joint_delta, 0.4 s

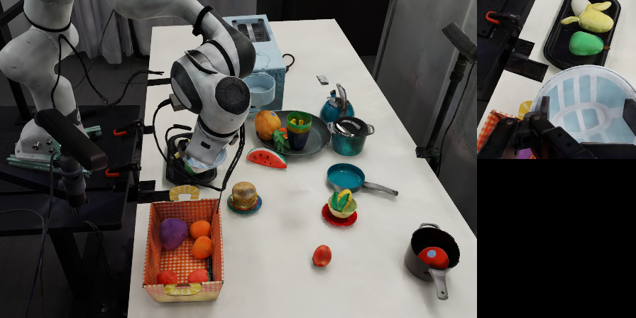R joints -24 26 -21 -95 23 87 19, 433 -294 229, -19 55 -82, 95 33 -1, 77. Camera 458 -1207 962, 5 77 -64, 100 -7 0

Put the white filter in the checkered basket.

R463547492549492486454511
